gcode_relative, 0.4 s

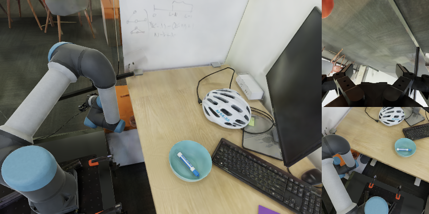R 658 -102 -208, 69 44 -58, -66 70 -27, 85. Camera -326 -231 740, 62 -28 -73, -32 -94 8

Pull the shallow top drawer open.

G91 G1 X-4.9 Y-1.5 Z-24.9 A-4.0 B4.7 C-7.1 S85.0
